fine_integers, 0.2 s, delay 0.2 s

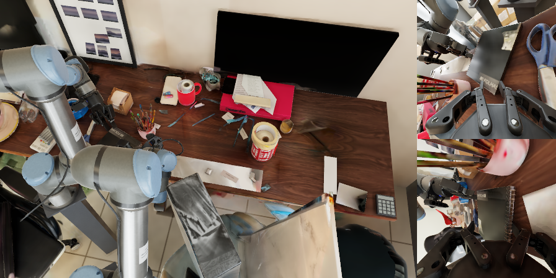R 291 240 42, -36 73 -58, 26 -52 -81, 87. L 295 388 35, 10 -74 -66, -64 46 -62, 40. Camera 235 -535 1326, 27 43 -86, 86 -52 0
29119,24014,4182,-21458,-5047,2590,8719,29538,38848,3544,9777,-25201,11856,3997

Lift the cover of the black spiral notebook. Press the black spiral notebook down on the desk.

29153,24087,4242,-21449,-5078,2573,8743,29567,38744,4117,9790,-25242,11839,3954
